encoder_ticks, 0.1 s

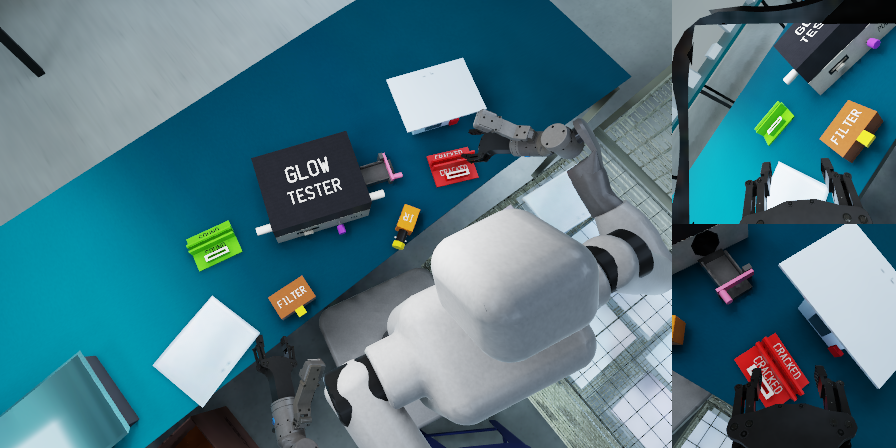R joints -22 43 16 -114 -3 36 52, 390 -316 173, 55 34 -76, 70 -69 21, 60. L joints 79 -10 -40 -126 11 -41 -28, 145 348 205, 91 -14 -39, -36 -71 -61, 56. Camera 64 237 1263, 24 -12 -96, -43 -90 1
1800,2535,2227,749,2020,2457,2645,60,2944,1933,1589,610,2171,1582,1726,56

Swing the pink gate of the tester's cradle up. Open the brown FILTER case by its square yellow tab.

1823,2548,2189,751,2007,2463,2644,53,2938,1927,1615,640,2245,1535,1784,49
